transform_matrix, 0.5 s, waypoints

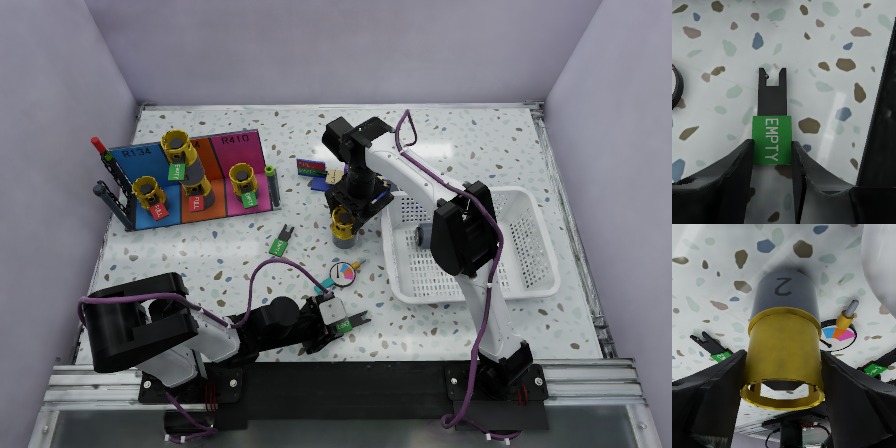R 336 -11 89, 0 1 -100, -72 -69 -1, 56. L 117 13 19, 31 -84 -45, -94 -35 0, 31. Camera -165 19 967, 49 -1 -87, -1 -100 0
right matrix: 0.694 -0.720 0.000 0.336 -0.720 -0.694 0.008 -0.011 -0.006 -0.005 -1.000 0.089; gripper: 0.056
left matrix: 0.157 -0.938 0.309 0.117 -0.416 -0.347 -0.841 0.013 0.896 0.004 -0.445 0.019; gripper: 0.031

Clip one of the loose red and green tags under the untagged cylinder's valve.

right gripper: 0.042
left matrix: 0.213 -0.876 0.432 0.149 -0.378 -0.482 -0.791 0.043 0.901 0.005 -0.434 0.067; gripper: 0.015
